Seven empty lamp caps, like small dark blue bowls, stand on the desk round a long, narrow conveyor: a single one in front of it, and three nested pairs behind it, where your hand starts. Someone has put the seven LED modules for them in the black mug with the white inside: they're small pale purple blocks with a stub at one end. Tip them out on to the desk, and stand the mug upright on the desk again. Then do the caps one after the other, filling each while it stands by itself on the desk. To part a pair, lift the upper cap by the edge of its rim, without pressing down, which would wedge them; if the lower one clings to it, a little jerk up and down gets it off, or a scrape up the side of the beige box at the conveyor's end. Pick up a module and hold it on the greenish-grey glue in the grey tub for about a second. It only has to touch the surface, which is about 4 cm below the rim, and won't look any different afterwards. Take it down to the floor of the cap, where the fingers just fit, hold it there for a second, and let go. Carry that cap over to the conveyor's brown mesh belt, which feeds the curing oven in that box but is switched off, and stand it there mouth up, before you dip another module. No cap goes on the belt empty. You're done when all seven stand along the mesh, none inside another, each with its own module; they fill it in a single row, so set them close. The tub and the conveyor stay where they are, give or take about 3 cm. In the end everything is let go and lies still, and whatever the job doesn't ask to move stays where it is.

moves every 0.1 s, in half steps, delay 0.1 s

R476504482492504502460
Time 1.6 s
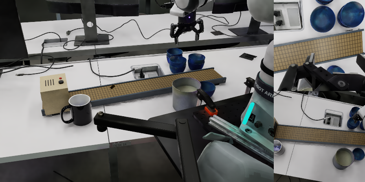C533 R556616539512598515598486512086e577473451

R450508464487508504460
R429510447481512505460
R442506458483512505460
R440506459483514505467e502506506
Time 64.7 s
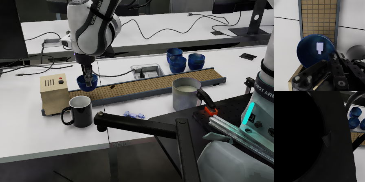C533 R449637483497599514530515406003e523494431

R480544518504498505496
R482540516
R482538516504498505496
R483540515504498505496
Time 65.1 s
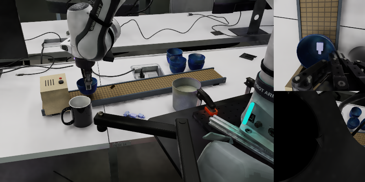C533 R448640484497599515530515406003e522497431

R483538515504498505496
R483534515504498505496
R485528515504498505496
R485522515504500505496
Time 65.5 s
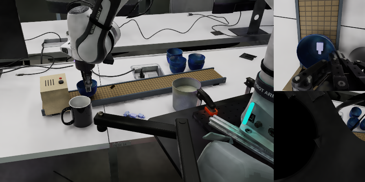C533 R448643484497599515530515406003e521499432

R485520515
R487518514
R487518514
R491518511
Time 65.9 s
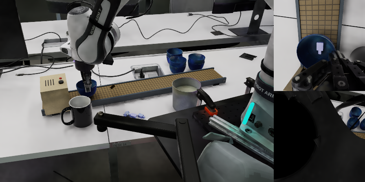C533 R447644484496599515529515406003e521500432

R494514508
R495508505
R497502503
hold
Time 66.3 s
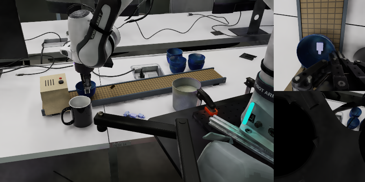C533 R446646485495598516530517406003e520503432

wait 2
R504498499
R504498499
R504498499
R504498499
R503498497
R503498497
R501498496
R501498496
R501498496499498498521
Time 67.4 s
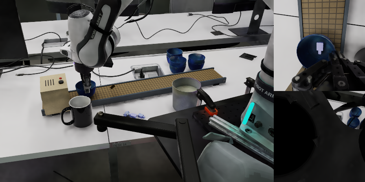C533 R446646486495598517530518406003e520503433

R501498496499498498521
R501498498499500498520
R503498497499500498510
R504498499
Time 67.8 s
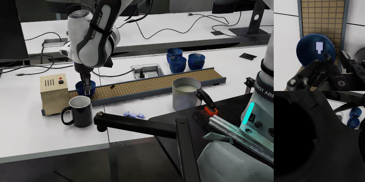C533 R445646486494598517530518406024e520503432

R504498499
hold
hold
hold
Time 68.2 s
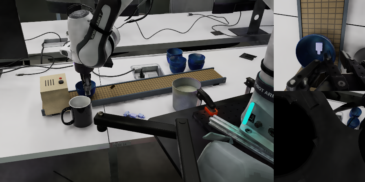C533 R446646485495599516530517406025e520503432

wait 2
R501472498
R504448493
R516442499
R533444505
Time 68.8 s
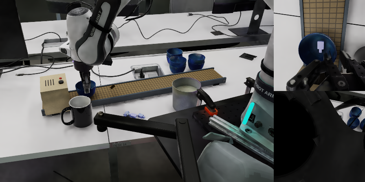C533 R445643486495598517530517406025e521501432

R561456518
R582470531
R592478538
R595482542501496502500
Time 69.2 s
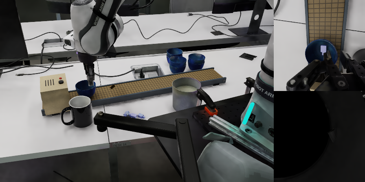C533 R452637489496599516529517406025e524494433

R591484543503496503500
R591486541504496505500
R566488529504496505500
R566488529502496506500
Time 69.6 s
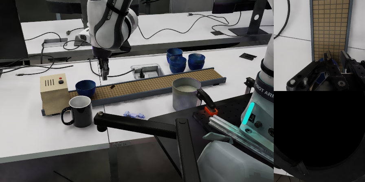C533 R465635497497599517528517406025e530490437

R569490532501496504500
R578490540503494503500
R563490530503496503500
R566492533504496505500
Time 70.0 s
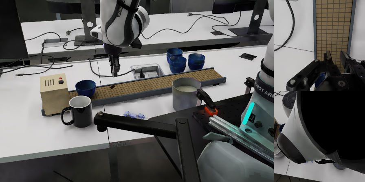C533 R475634503497599517528517406025e534487440

R568492535504496505500
R576492541504496505500
R561494533503496503500
R564494536503496503500
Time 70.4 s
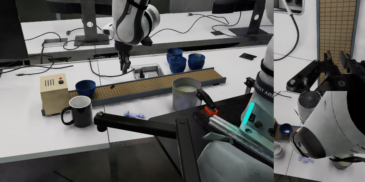C533 R485634508497598517528518406025e539486443

R567494537504494505500
R574494541504494505500
R559494531504496505500
R561494533502496506500
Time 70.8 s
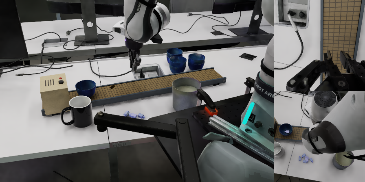C533 R494634514497598518529518406025e543485446

R562496534502496506500
R570496541504496505500
R555496532504496505500
R559496533504496505500
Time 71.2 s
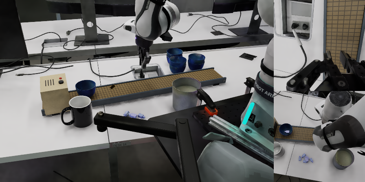C533 R506634521496598518529518406025e549484450

R562498534504496505500
R570498541504496505500
R555498534504496505500
R558500536504496505500
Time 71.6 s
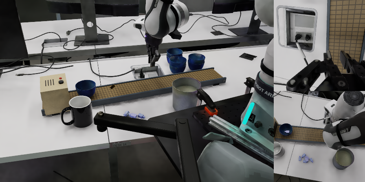C533 R516634526496598518528518406025e555484454

R561502539504496505500
R568504543505496505500
R554504537505496505500
R555508541505496505500
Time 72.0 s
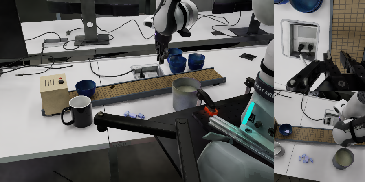C533 R526634532496598518528519406025e562484456

R556512544504496505500
R564514550504496505500
R550514546505496505500
R554518551505496505500
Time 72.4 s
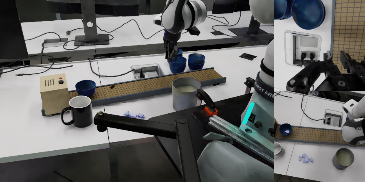C533 R537633536496598519529519406025e568484459

R550522552505496505500
R548524553505496505500
R546524551505496505500
R533522543505496503500
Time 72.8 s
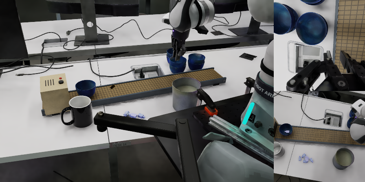C533 R545634541495598519529520406025e574485461

R523522537503496503500
R516522533
R513522532
R514522529
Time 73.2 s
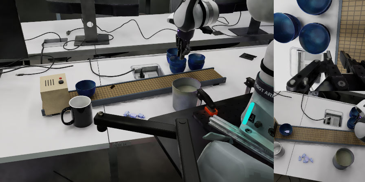C533 R551635545495598520529521407025e578487463

R516522527
R513522525
R513522525
R513522525
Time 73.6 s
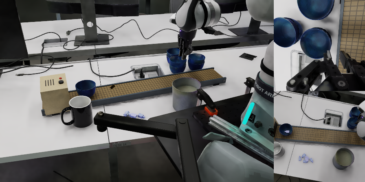C533 R553636547494598520529521407025e580489463

R508520521
R505518517
R500516515
R497516513
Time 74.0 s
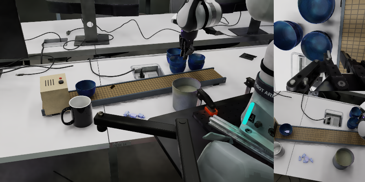C533 R555636548494598520529521407025e581490464

R497516513
R500516515
R499514513
R501510510
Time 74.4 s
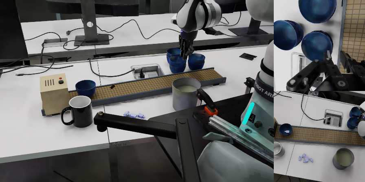C533 R555637549494598520530521407025e581490464

R500506506
hold
hold
R498496499
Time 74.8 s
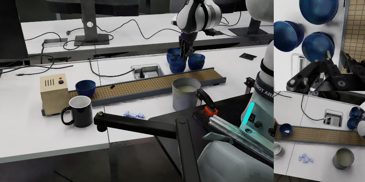C533 R555639550493598520530521407025e582493466

R499496498
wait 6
R500512500
R499524502
R497532505
R498538507
R497538511
R498536515
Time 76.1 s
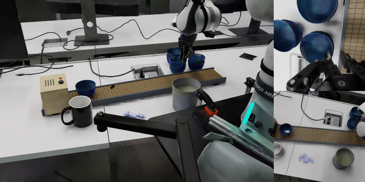C533 R554641549493598520530521407025e582494466

R498534515
R497532518
R496532516
R498526515
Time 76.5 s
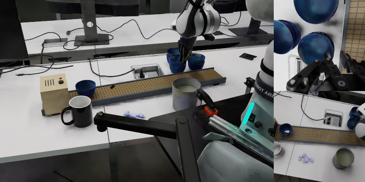C533 R554644550492598520530521407025e582497467

R497520513
R497516513
R497512511
R499510511
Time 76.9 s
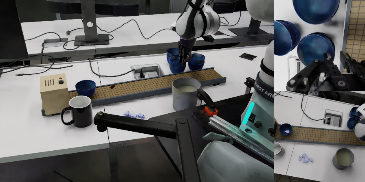C533 R554646550492598520530521407025e581499468

R498510509
R497508505
R499506502
hold
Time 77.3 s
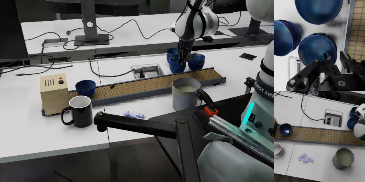C533 R554647551493598521531522407025e580500469

hold
hold
hold
hold
hold
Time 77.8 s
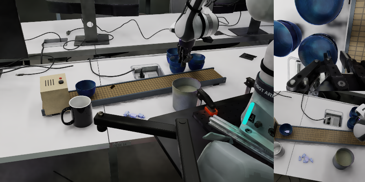C533 R554648552494598521531522407025e580500469

hold
hold
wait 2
R499498498501502502475
R499498498501502502475
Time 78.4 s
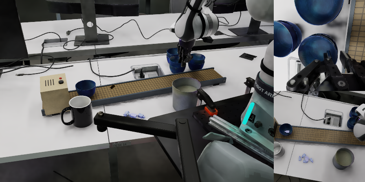C533 R554648552493598521530522407025e580500469

R499498498500500500477
R499498496500500500488
R501498496
R501498496
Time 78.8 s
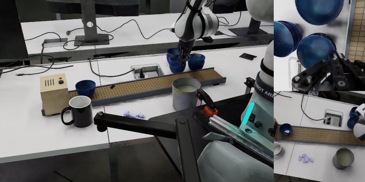C533 R554648552493598521530522407004e580500469

R501498496
R501498496
R501498496
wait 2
R500452500
R500408500
R501412498
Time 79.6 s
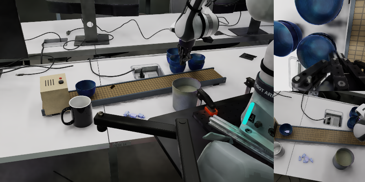C533 R554647552493597521530522407004e580500469

R504434491
R508466485
R508490483494502500496
R506500486
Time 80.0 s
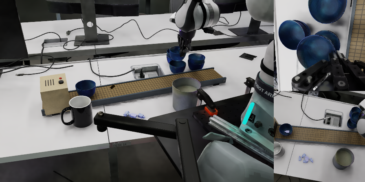C533 R553636553493597524530525408004e580492465

R504502491
R503498495
R502496499
R501496502
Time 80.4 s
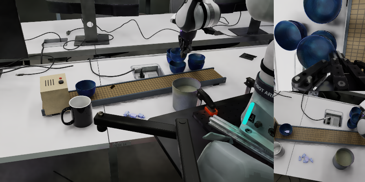C533 R554637551493597521529522407004e581492465

R501496502
hold
hold
hold
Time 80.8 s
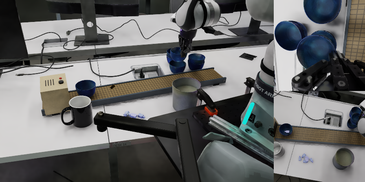C533 R554636551493598521529522407004e581491465

hold
R514500475
R530498450
R542494430
R551490417502498499496
R556486411
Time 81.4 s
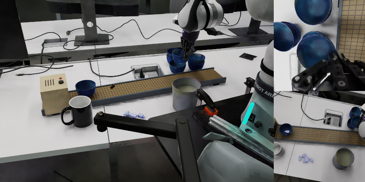C533 R557637545493598519529520406004e582489464

R553486410502498499496
R553486410
R552488411502496499496
R551488415
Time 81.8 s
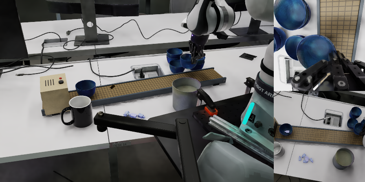C533 R564637534494598518528519406004e585484461

R551492415
R551494415504496499496
R549496417
R549502417502498499496
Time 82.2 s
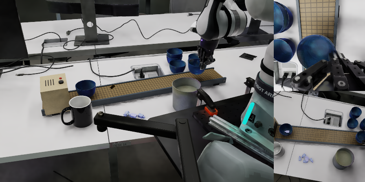C533 R573638519494598517529518406004e587480458

R548506420
R546508427
R545518431
R540524437504496499496
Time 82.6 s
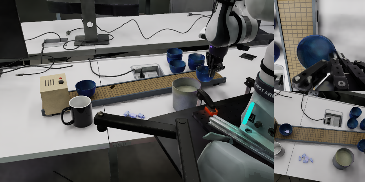C533 R580640507495599515528516405004e589479457

R529522456504496501496
R520532469504496501496
R515538481504496501496
R513540486504496501496
